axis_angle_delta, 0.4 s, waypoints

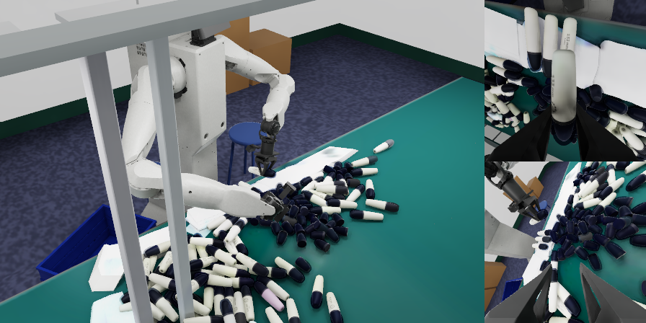R 556 -177 206, -34 73 -59, 88 3 -47, 46. L 361 63 138, 7 -26 -96, 11 96 -25, 35. Camera 1203 -1325 1304, -47 68 -56, 82 57 0

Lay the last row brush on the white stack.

right position: -0.1 0.0 -0.1; rotation: -0.56 0.00 -0.83 0.6; gripper: 4.7
left position: -2.4 2.2 -3.7; rotation: 0.43 0.65 -0.62 12.4; gripper: 2.4
